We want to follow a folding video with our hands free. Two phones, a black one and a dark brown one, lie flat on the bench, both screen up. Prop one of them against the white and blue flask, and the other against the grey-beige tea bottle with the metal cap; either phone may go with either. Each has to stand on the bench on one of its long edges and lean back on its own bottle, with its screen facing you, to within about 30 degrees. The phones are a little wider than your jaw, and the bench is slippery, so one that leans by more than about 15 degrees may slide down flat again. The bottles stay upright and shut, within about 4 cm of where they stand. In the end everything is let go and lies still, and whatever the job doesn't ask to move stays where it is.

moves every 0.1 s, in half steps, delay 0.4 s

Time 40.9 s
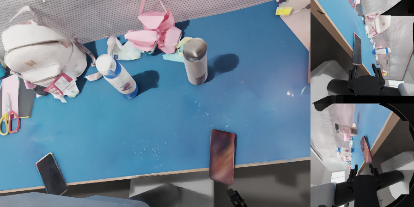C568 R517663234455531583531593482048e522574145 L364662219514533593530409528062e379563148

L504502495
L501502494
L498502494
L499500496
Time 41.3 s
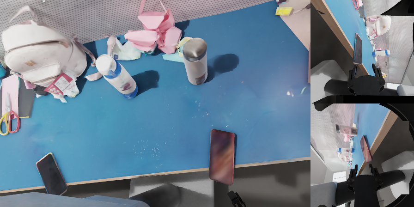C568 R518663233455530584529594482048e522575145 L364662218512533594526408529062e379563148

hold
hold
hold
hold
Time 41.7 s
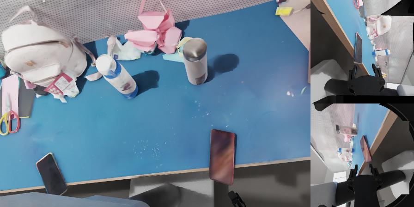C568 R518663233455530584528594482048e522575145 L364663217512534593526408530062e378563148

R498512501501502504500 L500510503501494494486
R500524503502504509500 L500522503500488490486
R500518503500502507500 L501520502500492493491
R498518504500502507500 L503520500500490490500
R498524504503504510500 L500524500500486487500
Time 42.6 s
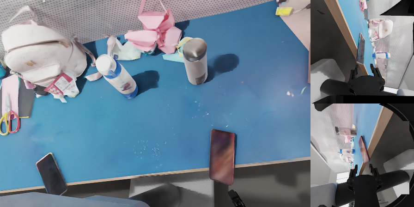C568 R517668233455525586520596483048e523581148 L364667217506533594516406531049e379567149

R490518517502502509500 L501526512503488488500
R492514513503502508500 L503522508503490490500
R494508515 L501514514505494496500
R492504516 L500506517506496498500e489516508
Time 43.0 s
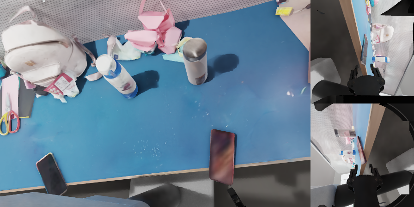C568 R517672235455522587514598483048e524586152 L363671218500531595506405531049e379572150

R489502516500502503500 L499504518506498498500e483514508
R489500516 L504506515503500498500
R491500514e510500503 L501504514504498499500
R494500512e514500505 L501504514
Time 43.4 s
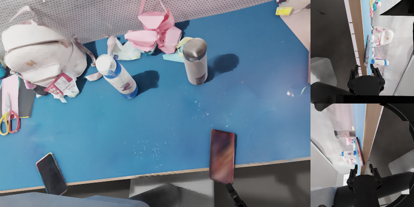C568 R516674238455519587511598484048e524589154 L363674221496528596501404528049e379576151

R493500508 L501504512504498499500
R494500509 L500502510
R494500509 L500502510e486506505
R494500509 L502502509502500499500e486506505
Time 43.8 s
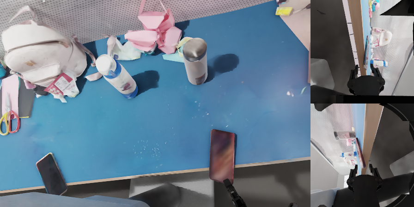C568 R514674241456519588509598484048e524590154 L363674224496525597500403525049e378578152

R494500509 L504502509
R494500509501500502500 L502502509504500499500
R493500508 L500502510
R495500506 L501502512
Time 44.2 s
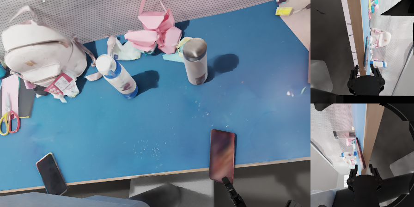C568 R514674242456519588510598484048e525590155 L363675225495524597499403524049e377579153

R495500506 L502502509503502500500
R494500509 L501500512
R494500509500502503500 L500502510
R494498509e510498503 L500502510503500500500
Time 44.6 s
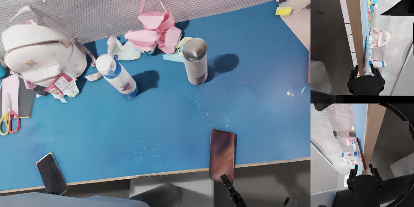C568 R513675244455518588509598484048e524591155 L363675227495522597499402522049e376581154

R493498508e510498503 L501502512
R494500502 L500502507
hold
hold
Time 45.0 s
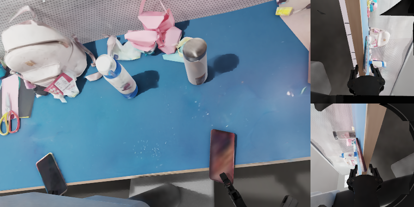C568 R512674245456518588508598484048e524591156 L363675228496520598500402520049e376581154

hold
R500496500500500500460 L501496502500500500460
R500492500500500500460 L501492502500500500460
R500484500500500500464 L500484500500500500463
R502480499500500500484 L500478497500500500482
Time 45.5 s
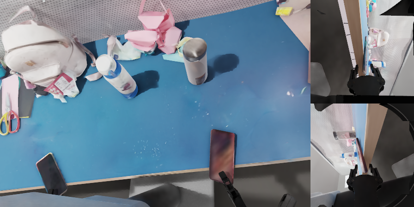C568 R512674246456518588507598484048e525591156 L363675229496519598500402519049e376582154

R501484494499500498489 L499480496499498498488
R502486493497500500491 L498482494497498500490
R501486494497500500492 L500482493497500500491
R501486494497500500493 L500482493497500500492
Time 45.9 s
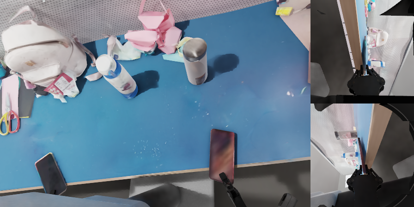C568 R512671246456516588507599485011e525589155 L363671230496518598500402518011e376580154

R500490497499500498493 L499490496497500500492
R503492500 L499494498
R501496502 L497496500
hold
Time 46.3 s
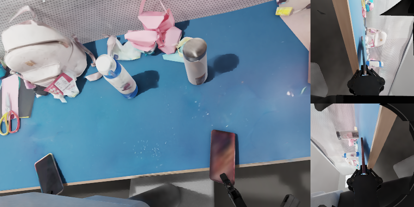C568 R511668246456518588507598484008e526587153 L363668229496519598500402519008e376576152

hold
hold
hold
hold
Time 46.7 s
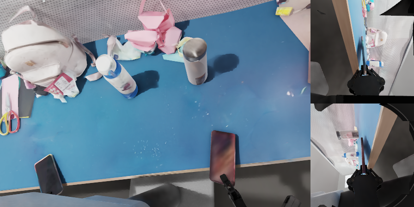C568 R512667246456518588508598484008e526586152 L363667229496520598500402520008e376575152

hold
R500490510504494495493 L510490513504506505492
R500482520508488491493 L518482524507514512492
R501480524508488491493 L519480528508518514492
R500482523508490491493 L515484524506516511492
R498486521507490490493 L515486524506514511492
R501486522507488490493 L515486524506514511492
R502488519505492494493 L512490519506512508492
R502490519505492494493 L513492520506512508492
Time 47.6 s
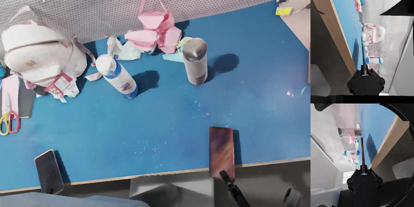C568 R511664249450516585515598490008e529585153 L367664233505515599509402515008e374575152

R499492518507490492493 L517494522506514511492
R500492523510488490493 L519492526507516512492
R500492523508488491493 L518492527507516512492
R500494523508488491493 L518494527507516512492
